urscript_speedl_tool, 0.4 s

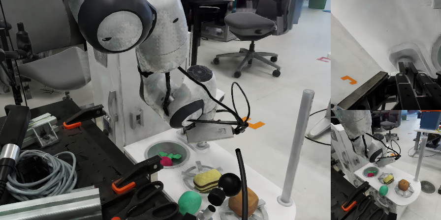R 134 599 870, 13 90 42, -99 16 -5, 10. Camera 663, 0 49 87, 100 0 0

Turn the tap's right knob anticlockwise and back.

speedl(in_tool([-0.004, 0.017, -0.003, 0.01, 0.00, 0.71]), a=5)
rq_move(227)
